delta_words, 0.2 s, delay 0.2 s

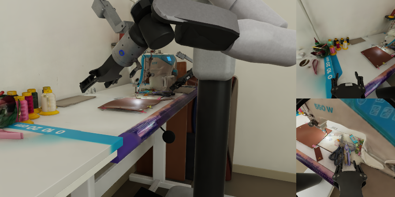R 137 192 1338, -78 62 -6, -9 -1 100, 42. L -142 90 663, -57 58 58, 70 -3 72, 70. Camera 224, 0 19 98, 100 0 0

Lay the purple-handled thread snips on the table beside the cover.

R left 4 down 8 close 6
